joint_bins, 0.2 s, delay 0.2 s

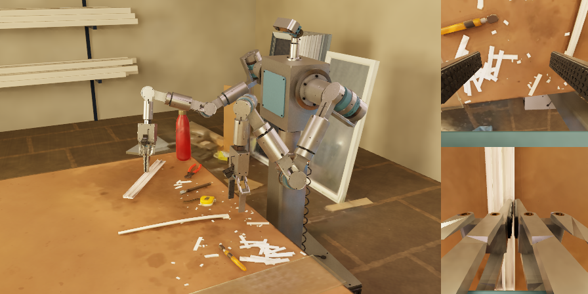R joints 155 -94 -71 -45 -6 102 -65, 616 -246 50, 12 21 -97, 85 -53 -1, 2. L joints -123 -79 109 -117 -33 140 -37, 421 393 134, 4 -3 -100, -1 -100 3, 92. Camera 947 1676 859, -32 -88 -34, -94 34 0

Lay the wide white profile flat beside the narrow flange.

131 128 128 126 127 132 129 0 128 128 128 128 128 128 128 252
